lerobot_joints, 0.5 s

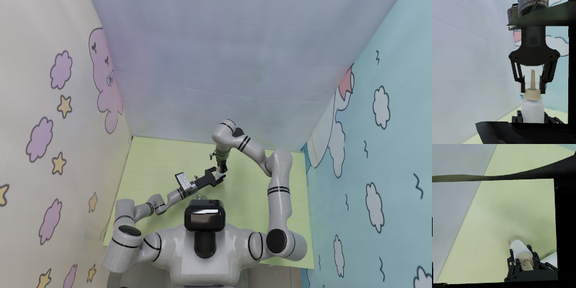R joints 84 92 -121 -59 -101 -98 -56, 370 -65 216, 0 0 -100, -94 -35 0, 29. L joints -31 -111 161 44 -37 53 -9, 370 -66 153, 49 -87 -1, -87 -49 0, 41. Camera -95 -13 1316, 47 -2 -88, -1 -100 2
{"right_j1.pos": 84.3, "right_j2.pos": 92.5, "right_j3.pos": -121.4, "right_j4.pos": -59.4, "right_j5.pos": -100.8, "right_j6.pos": -98.2, "right_j7.pos": -55.7, "right_grip.pos": 46, "left_j1.pos": -30.8, "left_j2.pos": -111.3, "left_j3.pos": 161.5, "left_j4.pos": 44.5, "left_j5.pos": -37.2, "left_j6.pos": 53.2, "left_j7.pos": -9.3, "left_grip.pos": 67}

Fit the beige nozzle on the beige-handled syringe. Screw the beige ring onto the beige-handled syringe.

{"right_j1.pos": 83.1, "right_j2.pos": 93.7, "right_j3.pos": -118.9, "right_j4.pos": -59.7, "right_j5.pos": -103.5, "right_j6.pos": -99.5, "right_j7.pos": -3.7, "right_grip.pos": 0, "left_j1.pos": -30.8, "left_j2.pos": -111.3, "left_j3.pos": 161.4, "left_j4.pos": 44.6, "left_j5.pos": -37.2, "left_j6.pos": 53.4, "left_j7.pos": -9.2, "left_grip.pos": 0}
